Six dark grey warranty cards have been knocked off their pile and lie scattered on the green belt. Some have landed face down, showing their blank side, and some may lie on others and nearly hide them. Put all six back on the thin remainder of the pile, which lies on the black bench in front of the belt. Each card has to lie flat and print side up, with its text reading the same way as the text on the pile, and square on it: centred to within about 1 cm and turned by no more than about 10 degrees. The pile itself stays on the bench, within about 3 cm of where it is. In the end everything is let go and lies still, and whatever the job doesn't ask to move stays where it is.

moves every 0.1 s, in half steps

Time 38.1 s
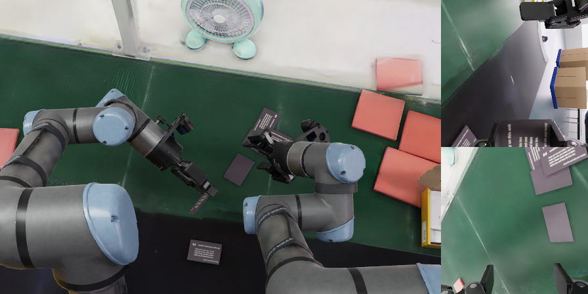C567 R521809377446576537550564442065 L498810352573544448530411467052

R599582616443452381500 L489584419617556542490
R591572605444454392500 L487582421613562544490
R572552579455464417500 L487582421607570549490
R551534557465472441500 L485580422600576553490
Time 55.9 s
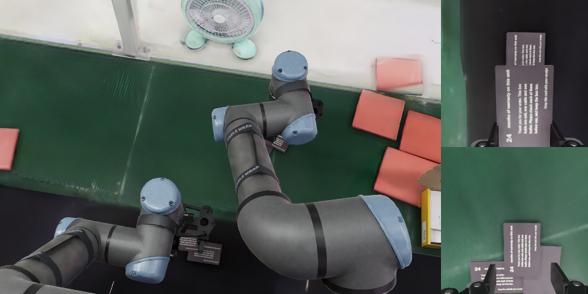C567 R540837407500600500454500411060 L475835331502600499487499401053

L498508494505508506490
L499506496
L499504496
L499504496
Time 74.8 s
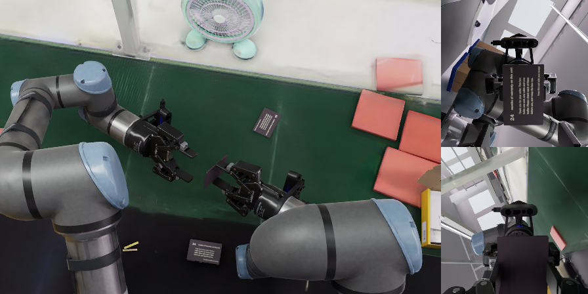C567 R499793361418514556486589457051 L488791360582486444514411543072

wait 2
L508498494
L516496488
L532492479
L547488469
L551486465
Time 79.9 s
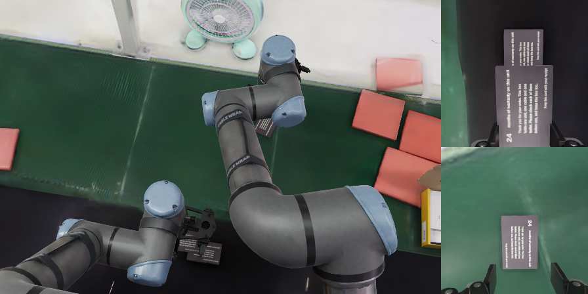C567 R534837417500600499589500455060 L475834331500600500486500401052

L500502497
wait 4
R500510500 L509510499
R500524500 L520518498
R500548500 L538540495
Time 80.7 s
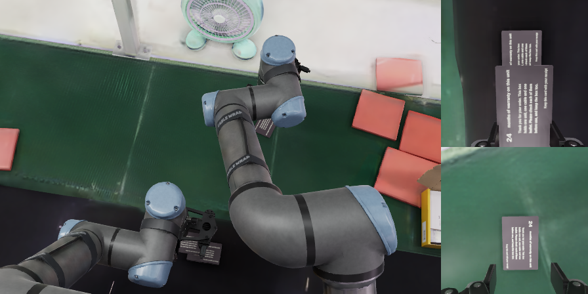C567 R533837417500600500589500455060 L475835330500600499485499401052

R499572498 L556556492
R499580498 L558564495
R499582498 L555570495
R500570497 L544560496
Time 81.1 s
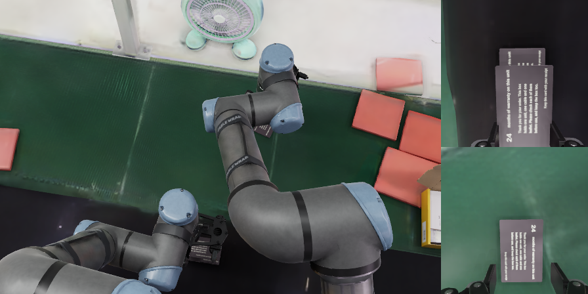C567 R533846417500600500589500455060 L482843329500600499485499401052

R500556497 L532550497
R500538497 L522534499
R499524498 L513522501
R499516498 L507512503503500500519
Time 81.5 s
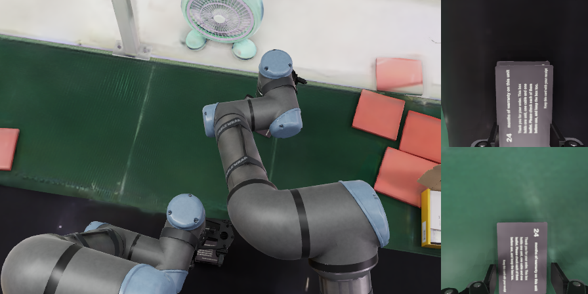C567 R533851417500600500589500455060 L485848328500600499485499401052

R499510498 L504506502503500500519
R499506498 L502486503503500500519
R499504498 L501470502500500500519
L500450500500500500517
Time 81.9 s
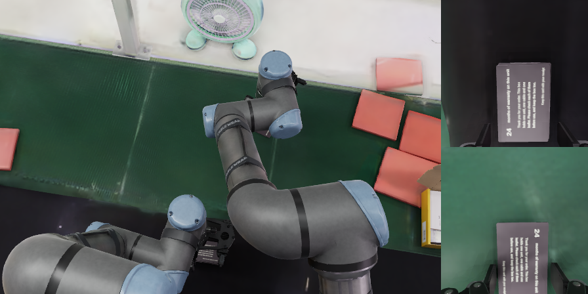C567 R533852417500600500589500455060 L485847328500600500485500401071

L501432502
L502434503
L502440503
L501456502
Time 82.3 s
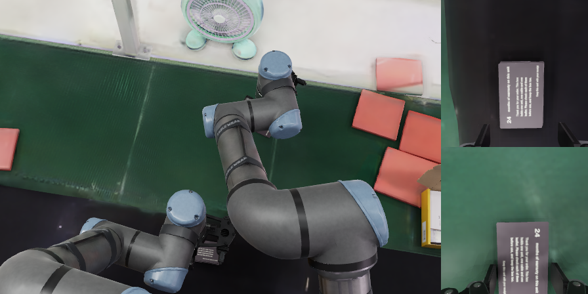C567 R533852417500600499589500455060 L485841328500600500485500401071

L501470502
L500482503
L501488504
L501492504
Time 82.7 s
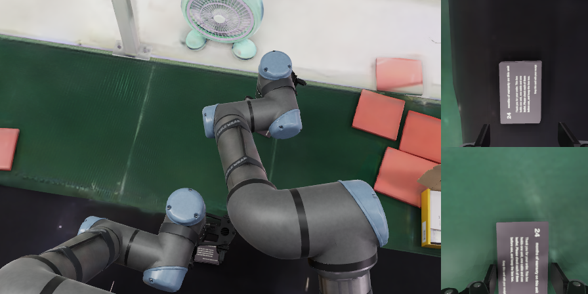C567 R533852417500600499589500455060 L485838328500600500485500401071

L501496504
hold
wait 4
R500500500502498499500
R500502500
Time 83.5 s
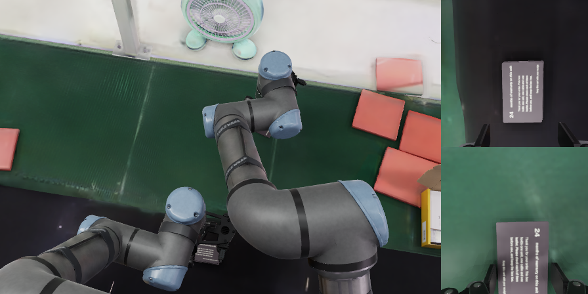C567 R533852417500600499590500455060 L485837329500600500485500401071

hold
hold
hold
hold
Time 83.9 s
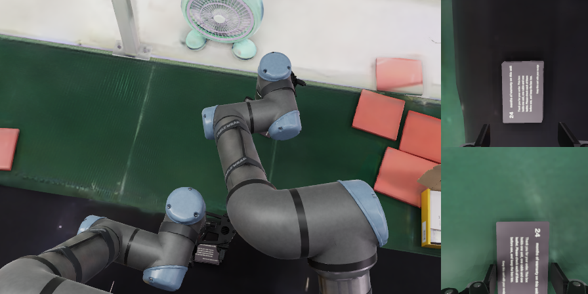C567 R533853417501600500590499456060 L485837329500600500485500401071

hold
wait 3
R500500500500502500494
R500500500500502500494
R500500500500500500489
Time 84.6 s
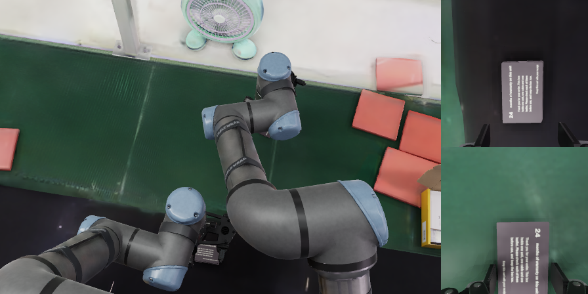C567 R533852417501600500590500456057 L485837329500600500485500401071

R500500500500500500489
R500500500500500500494
R500500500500500500495
hold
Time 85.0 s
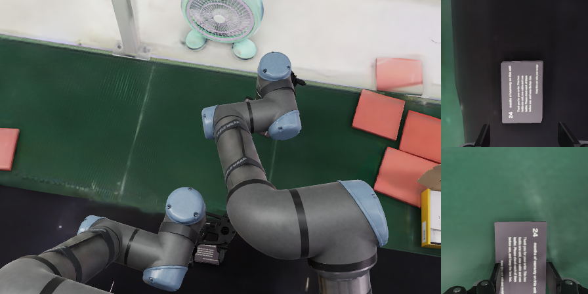C567 R533852417501600500590500456050 L485837329500600500485500401071

hold
R502490499 L482496503
R502480499 L465492506
R496458481498488501500 L421486513
R489438464500478500500 L384480520
R476428423500454500500 L343476525
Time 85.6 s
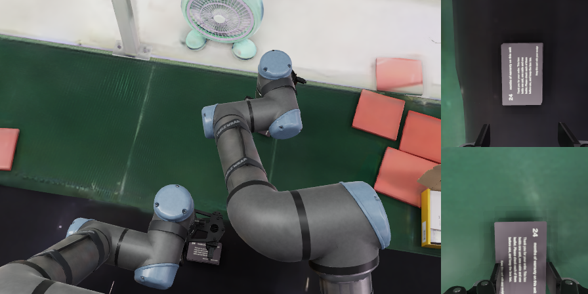C567 R533848415501600500591499459050 L477836330500600500485500401071

R463424388500434500500 L316472529
R452434352500412500500 L320472527
R445444325500398500500 L330474524
R440460304500386500500 L368480519
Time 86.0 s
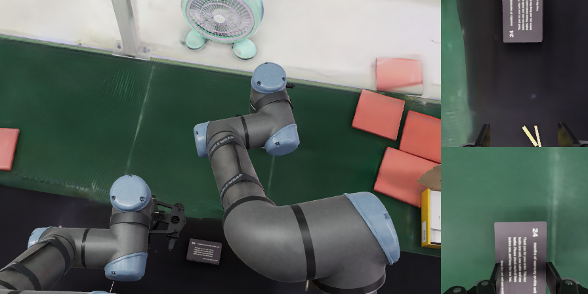C567 R528840399501600500600499491050 L456833334500600500485500401071

R435470290500378500500 L402484514
R433478284500374500500 L437490509
R432484280500372500500 L462494505
R432486280500370500500 L480496502
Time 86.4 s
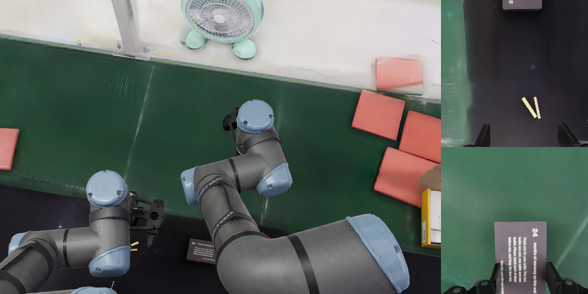C567 R519837374501600500591500542050 L447831335500600500485500401071

R432488277500370500500 L490498503
R432488277500370500500 L494498502
R432488277498370501500
R441490299498382501500
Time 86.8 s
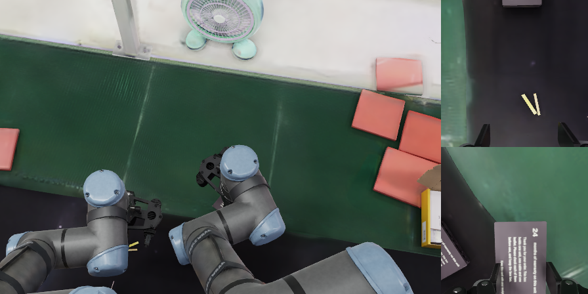C567 R511835347501600500556500583050 L446831335500600500485500401071

R447490321498394501500
R460494363500420500500
R470496398501440502500
R482498434501462502500
